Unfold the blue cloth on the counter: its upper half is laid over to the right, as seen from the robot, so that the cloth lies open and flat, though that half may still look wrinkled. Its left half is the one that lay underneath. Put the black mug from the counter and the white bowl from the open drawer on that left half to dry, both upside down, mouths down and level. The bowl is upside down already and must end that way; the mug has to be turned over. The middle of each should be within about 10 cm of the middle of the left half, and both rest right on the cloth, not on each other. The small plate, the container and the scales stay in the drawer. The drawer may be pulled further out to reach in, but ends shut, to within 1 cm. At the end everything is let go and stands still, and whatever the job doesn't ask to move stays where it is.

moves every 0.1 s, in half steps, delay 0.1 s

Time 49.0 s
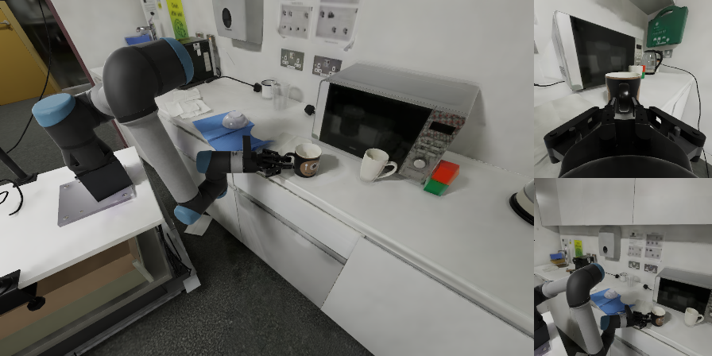C543 R520616396599510510510500400022

R502500501500500500484
R500500500500500500484
R496468502502500501484
R494438506505498503490
R474392520520494514490
R459354534535492523490
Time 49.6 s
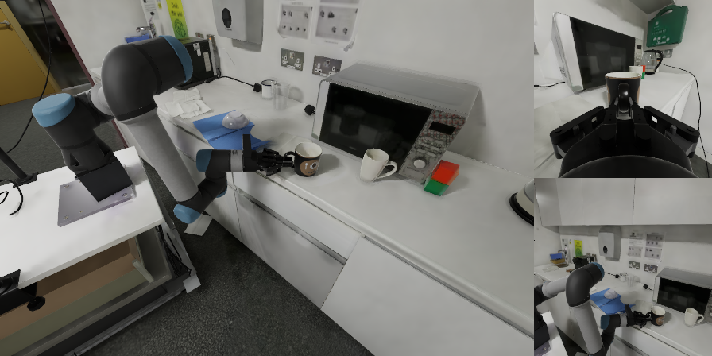C543 R520614396599511510510501401016

R421358563566488546490
R387374589590486567490
R356402610611486584490
R334426627621488595490
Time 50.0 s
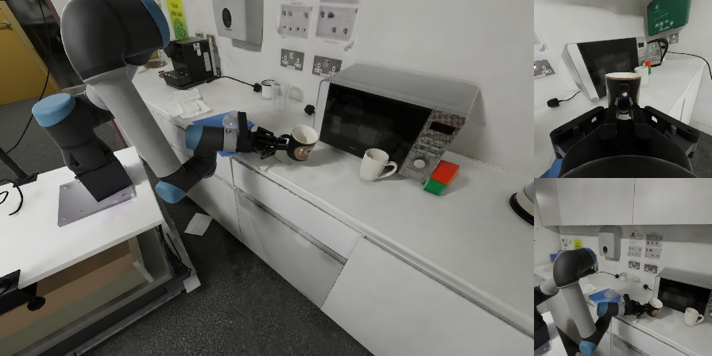C543 R513599403595524519513526404016

R322444636625494599490
R317454640626500602490
R313464643623504603490
R313472643623506603490
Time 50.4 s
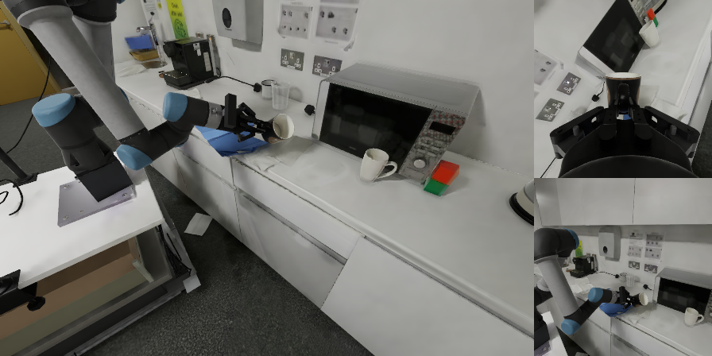C543 R493593419579545541495572431016

R313482643623506603490
R315490644625506604490
R323498639621504602490
R327502635620500599490
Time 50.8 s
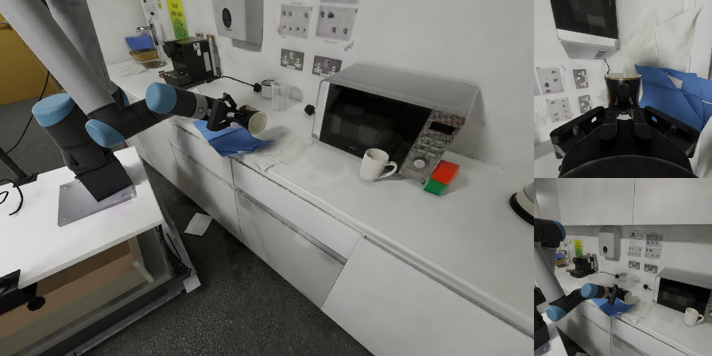C543 R471592436558549565457587474016

R349506618607498591490
R367506603596494582490
R389506585583492572490
R403506573572490563490
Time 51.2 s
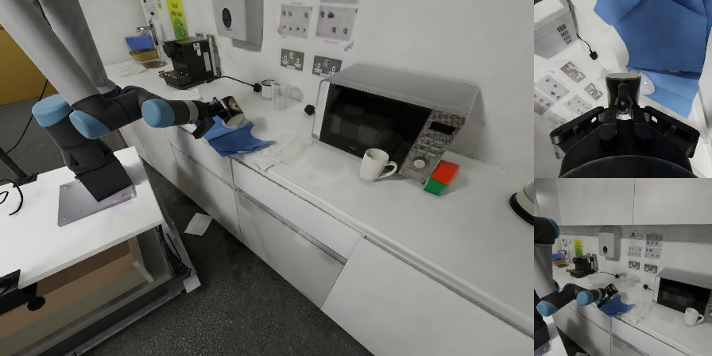C543 R452593451540534585426566509016

R415508566567488560490
R420506560561486557490
R419512562565484559490
R417518565567482563490
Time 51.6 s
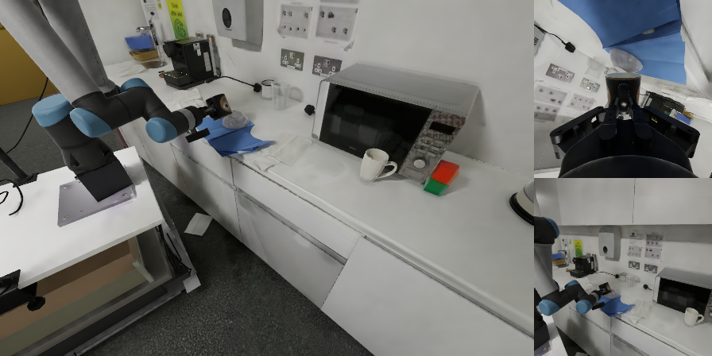C543 R441595460529517594411541520016

R425538560560482559490
R431558554556482554490
R447576543545484543490
R461590530533488531490
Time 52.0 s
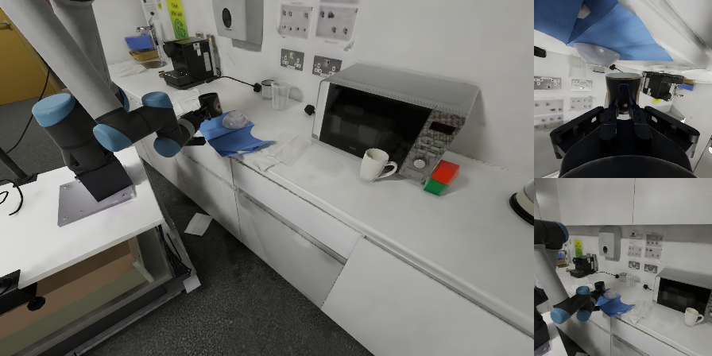C543 R432600467519499598403513519016

R477582519519492518490
R487572511510496511490
R492550505506498506490
R496532502
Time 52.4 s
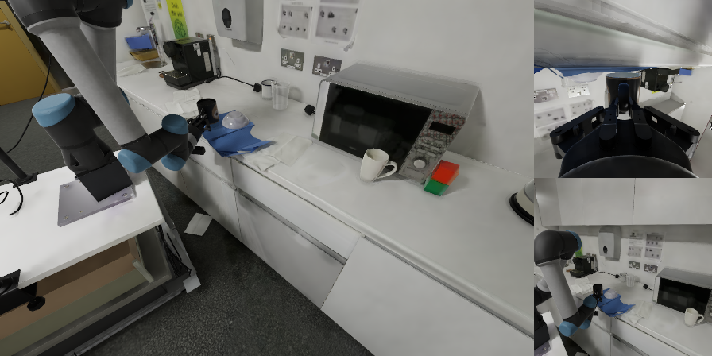C543 R428610470516490598401501516016

R497518501
R500508500
hold
hold
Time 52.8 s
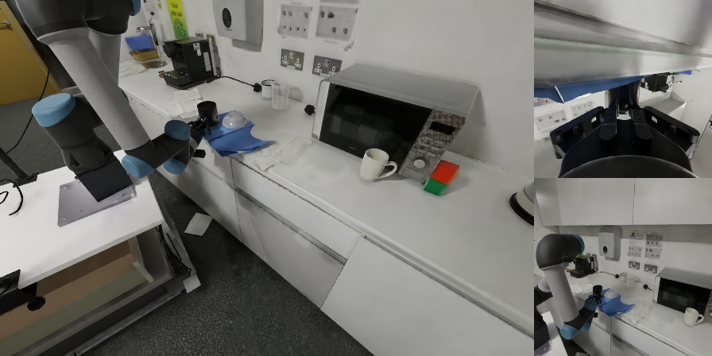C543 R428613470516490598401500516016

hold
hold
hold
R498500499498500499534
R498500499500500500534
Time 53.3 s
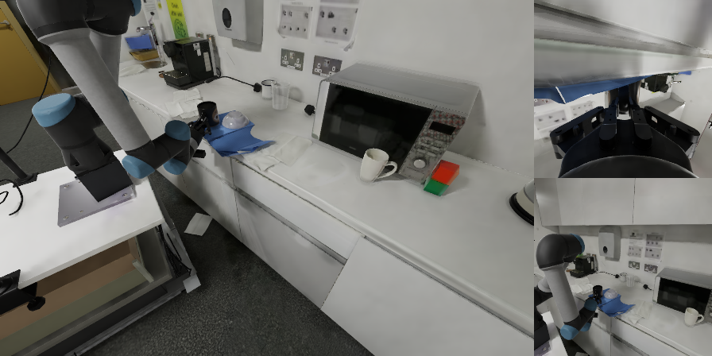C543 R428613470516490598401500516016

R498500499500500500534
R499498497500500500534
R497496477500500500531
R493494456500500500515
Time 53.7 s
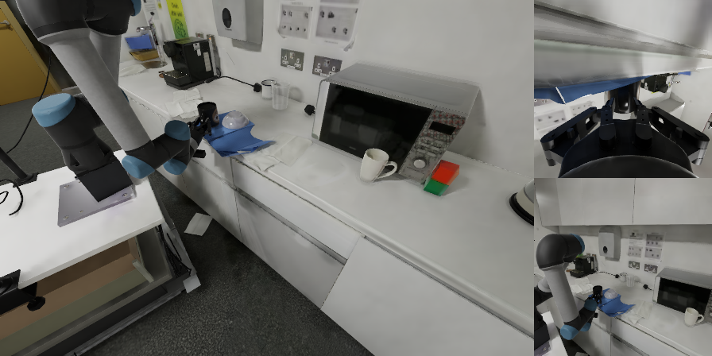C543 R428613470515490598401500516042

R491492437500500500535
R489488424500500500534
R486476410500500500534
R484464402500500500535
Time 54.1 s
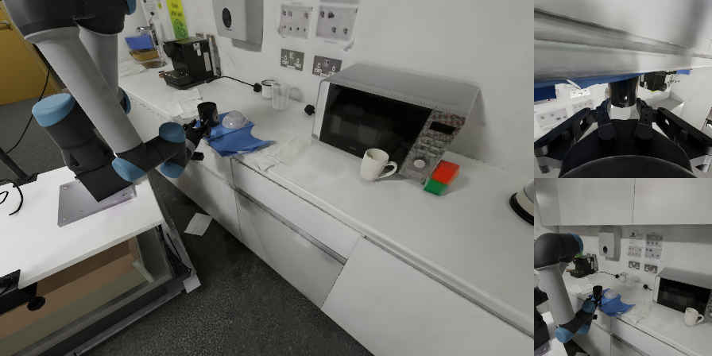C543 R427612463515489598401500515054

R484456405498500499527
R485452407498502499512
R489462433
R491474455
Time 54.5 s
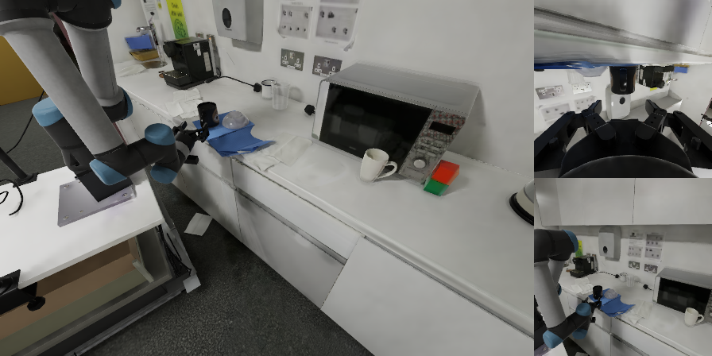C543 R425607452515490598401501515084

R496484475
R498492487
R499496495
hold
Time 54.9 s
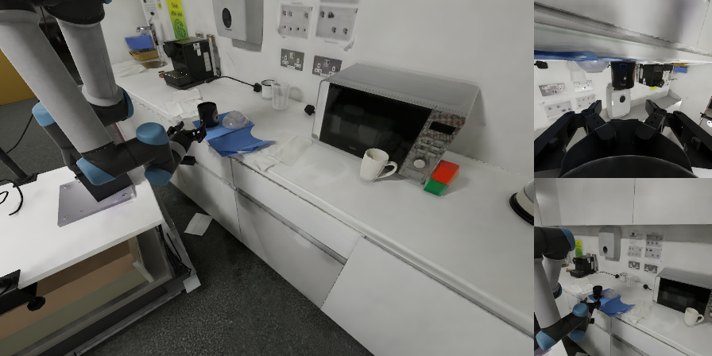C543 R424605448516490598401501516085

hold
hold
hold
hold
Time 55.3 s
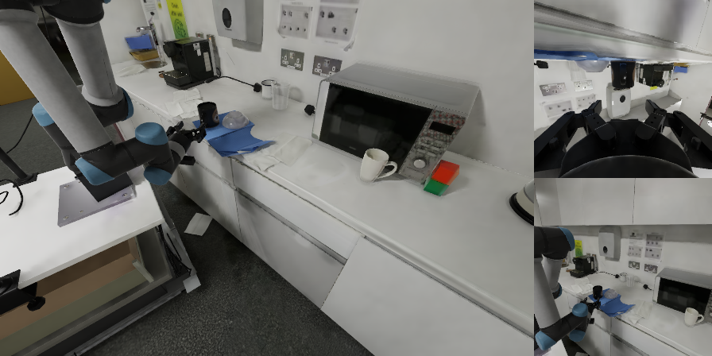C543 R424605448516490598401501516085

hold
hold
hold
hold
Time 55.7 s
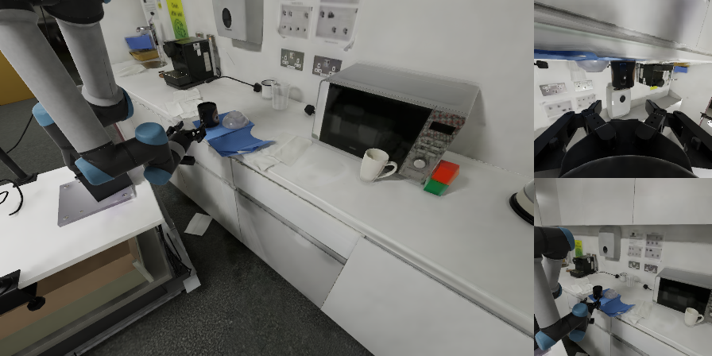C543 R424605448516490598401501516085

hold
hold
hold
hold
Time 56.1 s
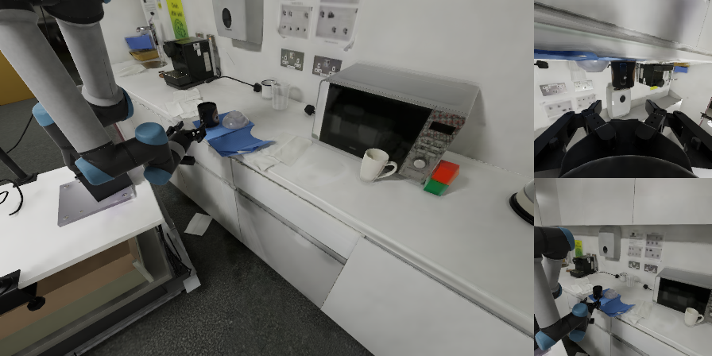C543 R424605448516490598401501516085

done
